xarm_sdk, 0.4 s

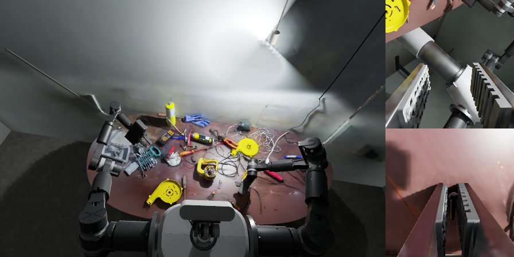R 355 -298 12, 0 0 -100, 86 -51 0, 8. L 522 315 319, -59 -74 -31, 35 -58 74, 32. Camera -97 49 1439, 55 0 -83, 3 -100 2
right.set_servo_cartesian([355.3, -297.8, 12.1, -179.9, 0.3, 59.0])
right.set_gripper_position(87)
left.set_servo_cartesian([521.5, 315.5, 318.8, 112.8, 37.0, -24.4])
left.set_gripper_position(343)

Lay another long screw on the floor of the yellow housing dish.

right.set_servo_cartesian([357.2, -297.9, 27.6, -179.9, 0.2, 59.0])
right.set_gripper_position(11)
left.set_servo_cartesian([521.5, 315.7, 318.8, 112.9, 37.1, -24.4])
left.set_gripper_position(334)
